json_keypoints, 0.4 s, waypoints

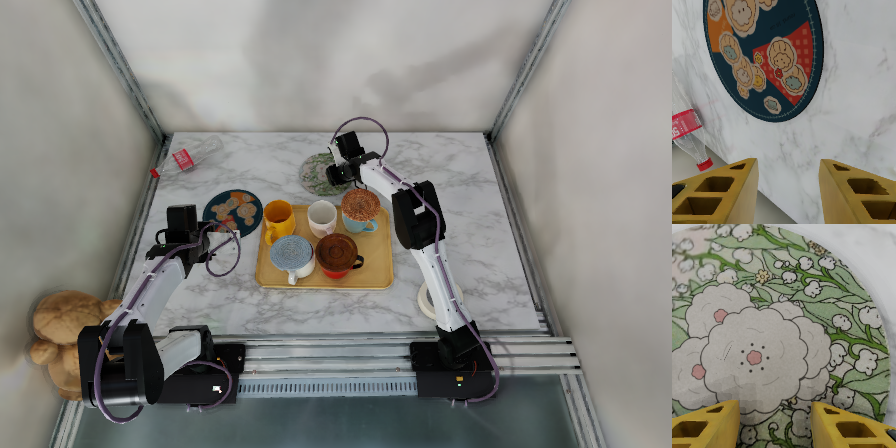R 568 -32 15, 53 28 -80, 44 -90 -2, 36. L 295 317 95, 63 4 -77, -77 -3 -63, 29. Camera -189 -13 951, 52 -1 -85, -1 -100 0
{"right": {"points": [504.3, -65.6, 111.4, 555.5, -7.4, 15.6, 580.2, -57.3, 14.6]}, "left": {"points": [219.2, 312.4, 187.9, 275.8, 316.4, 79.3, 314.1, 317.8, 110.6]}}

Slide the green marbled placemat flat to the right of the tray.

{"right": {"points": [505.1, -149.0, 121.0, 549.8, -104.7, 15.1, 566.6, -157.8, 14.6]}, "left": {"points": [221.6, 231.1, 263.3, 264.7, 229.4, 148.6, 306.9, 229.6, 175.3]}}
